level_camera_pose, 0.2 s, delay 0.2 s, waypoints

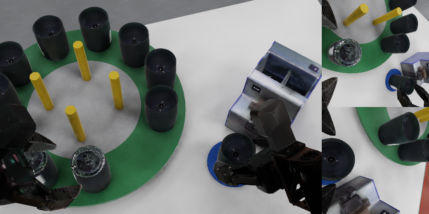R 150 771 339, -34 77 55, 85 0 52, 87. L -163 696 275, 53 76 37, 57 0 -82, 87. Camera 838, 0 87 50, 100 0 0
R537693335466577555585500552087 L459674319553576537557500418087

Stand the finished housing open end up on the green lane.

R537693335466577554585500552083
